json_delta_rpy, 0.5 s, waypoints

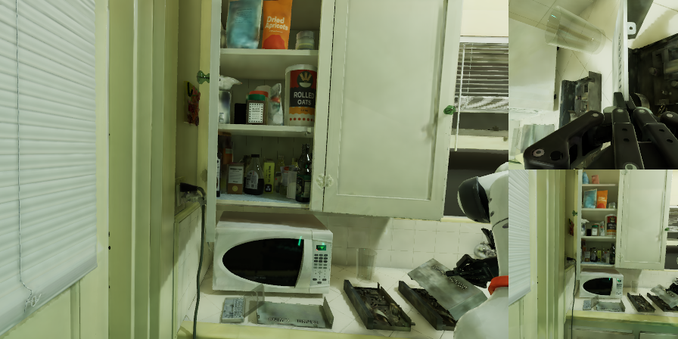R 425 -535 142, 79 39 -47, -23 -53 -82, 3. Camera -94 486 553, 92 -39 -6, -39 -92 4

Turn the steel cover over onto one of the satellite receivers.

{"arm": {"position": {"x": 8.4, "y": -3.9, "z": -4.9}, "rotation": {"roll": 1.9, "pitch": 0.3, "yaw": 0.0}, "grip": 0.00}}
